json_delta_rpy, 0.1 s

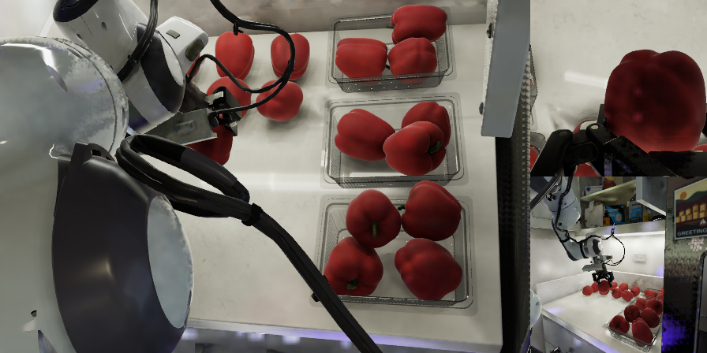R 555 48 139, 17 -14 -97, -2 99 -15, 79. Camera -34 -200 848, 57 18 -80, 1 -98 -21

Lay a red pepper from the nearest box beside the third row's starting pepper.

{"arm": {"position": {"x": 8.6, "y": 11.3, "z": -2.5}, "rotation": {"roll": -1.1, "pitch": -2.0, "yaw": 0.1}, "grip": 0.44}}
